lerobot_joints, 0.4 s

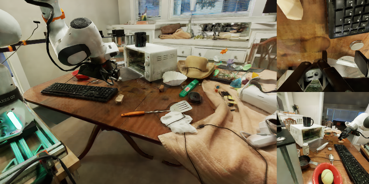R joints -96 32 67 -164 -19 194 -35, 443 -54 99, 49 30 -82, -32 94 14, 54. Camera 2 -665 378, 65 61 -45, 67 -74 -4
{"j1.pos": -96.4, "j2.pos": 32.0, "j3.pos": 66.6, "j4.pos": -164.1, "j5.pos": -19.2, "j6.pos": 194.2, "j7.pos": -34.6, "grip.pos": 60}

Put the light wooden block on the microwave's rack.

{"j1.pos": -115.3, "j2.pos": 37.8, "j3.pos": 70.8, "j4.pos": -163.7, "j5.pos": -30.5, "j6.pos": 184.0, "j7.pos": -45.4, "grip.pos": 61}
